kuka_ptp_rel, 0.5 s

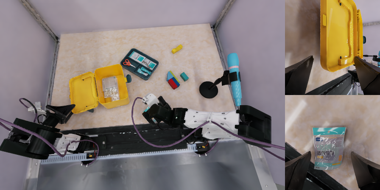R joints 68 72 28 -11 18 21, 139 -73 30, 49 40 -78, 65 -76 2, 90. L joints 71 85 34 -59 73 43, 184 375 95, 87 -40 -29, 9 -46 89, 89. Camera -36 -3 840, 34 -1 -94, -8 -100 -2

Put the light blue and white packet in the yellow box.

R: PTP_REL {A1 -0.03, A2 1.78, A3 -1.71, A4 3.52, A5 -0.02, A6 0.00}
R: GRIP(89.8)
L: GRIP(89.7)
